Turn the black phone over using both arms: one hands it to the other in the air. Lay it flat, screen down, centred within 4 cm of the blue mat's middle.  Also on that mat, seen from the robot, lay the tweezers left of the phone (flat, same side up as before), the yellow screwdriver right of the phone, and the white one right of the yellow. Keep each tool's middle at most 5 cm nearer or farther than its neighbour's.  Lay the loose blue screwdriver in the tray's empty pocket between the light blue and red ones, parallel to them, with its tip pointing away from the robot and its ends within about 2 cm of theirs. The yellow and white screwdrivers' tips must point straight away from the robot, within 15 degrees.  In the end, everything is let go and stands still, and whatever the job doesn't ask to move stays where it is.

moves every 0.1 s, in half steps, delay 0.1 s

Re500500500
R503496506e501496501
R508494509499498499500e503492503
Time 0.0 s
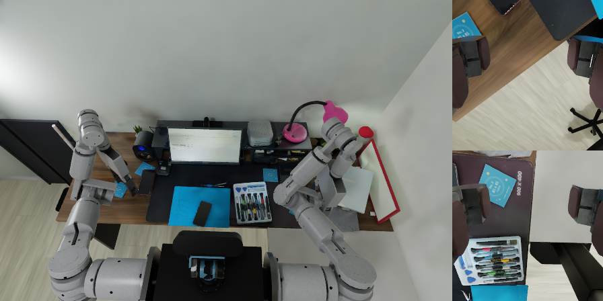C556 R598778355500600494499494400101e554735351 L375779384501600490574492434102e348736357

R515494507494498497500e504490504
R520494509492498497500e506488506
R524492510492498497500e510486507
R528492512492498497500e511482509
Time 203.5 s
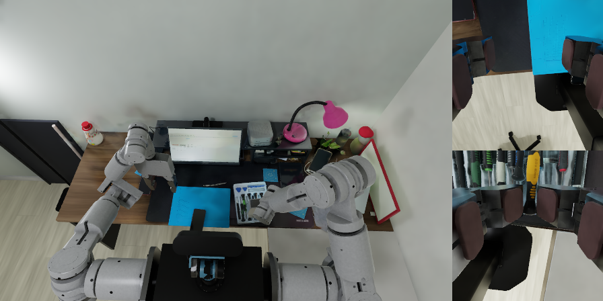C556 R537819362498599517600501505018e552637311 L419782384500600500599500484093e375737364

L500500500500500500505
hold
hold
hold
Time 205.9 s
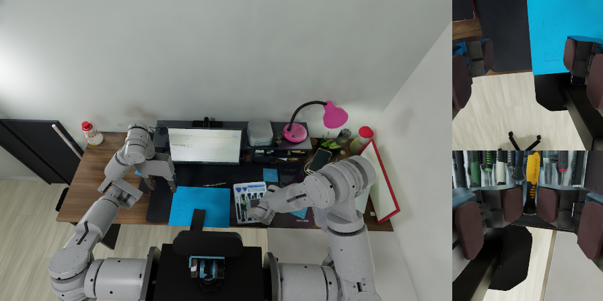C556 R537819362498599517600501505018e552637311 L419782384500600500599500484097e375737364

hold
hold
hold
hold
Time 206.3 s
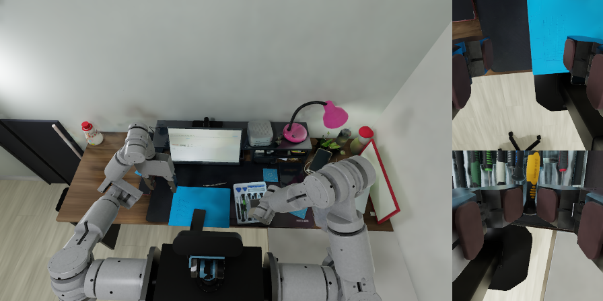C556 R537819362498599517600501505018e552637311 L419782384500600500599500484094e375737364

L500500500500500500505
hold
hold
L500500500500500500506
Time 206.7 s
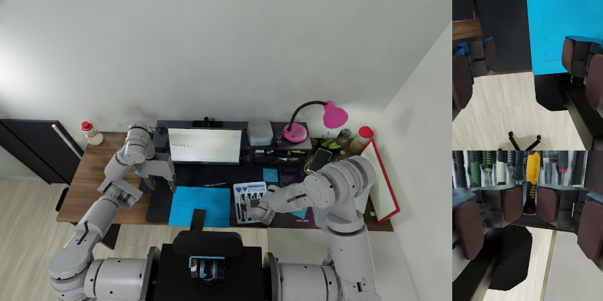C556 R537819362498599517600501505018e552637311 L419782384500600500599500484095e375737364

hold
hold
R489498500 L500500500500500500507
R477494500
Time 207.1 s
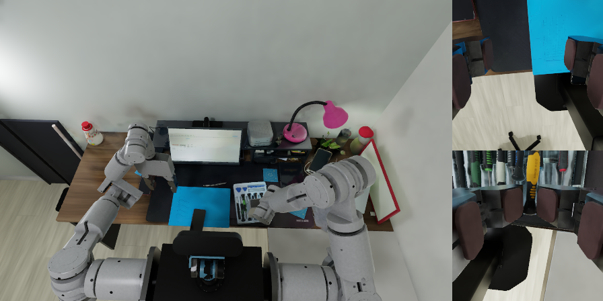C556 R537819362498599516600501506018e552637311 L419782384500600500599500484096e375737364

R472492503
R482494501 L500500500500500500505
R482494501
R476494501
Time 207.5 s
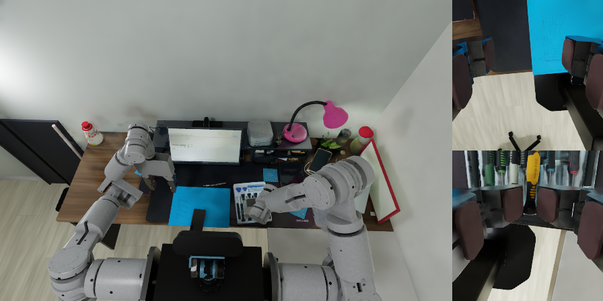C556 R532818362498599516600502505018e551637310 L419782384500600500599500484093e375737364

R470492501 L500500500500500500505
R472492500
R473492501
R473492501e503500503
